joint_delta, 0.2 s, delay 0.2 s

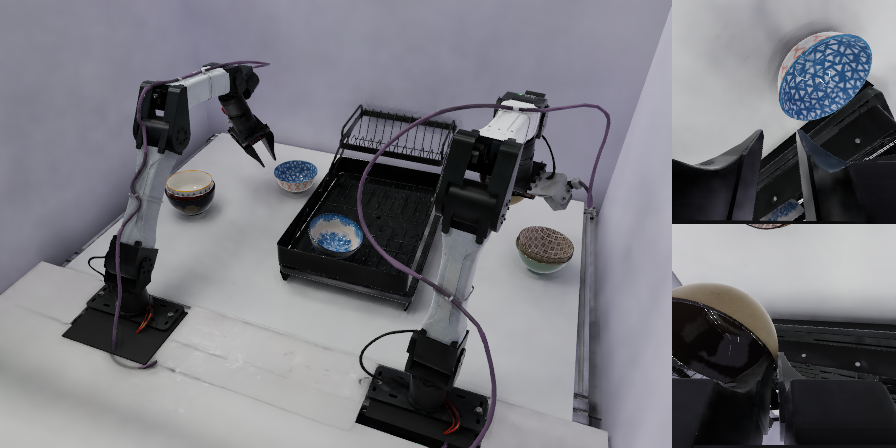R joints -9 103 97 -65 2 96, 415 -340 195, 34 -9 -94, -90 24 -35, 5. L joints 1 131 122 -64 11 -53, 495 249 115, 29 -20 -94, 73 -59 35, 30. Camera -584 -359 820, 75 29 -60, 36 -93 0

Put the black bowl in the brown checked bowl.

R389546473522527625495 L500515506483508504501
